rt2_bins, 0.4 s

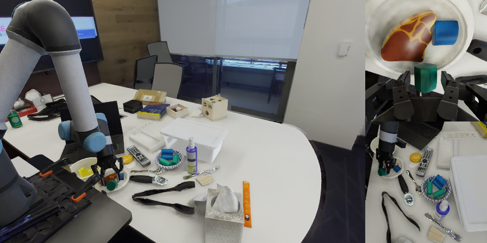R 314 -37 46, -32 -47 -82, 70 -70 13, 51. Camera -47 -660 653, 74 49 -46, 53 -85 -4

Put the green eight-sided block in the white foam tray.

0 127 127 125 128 128 128 102
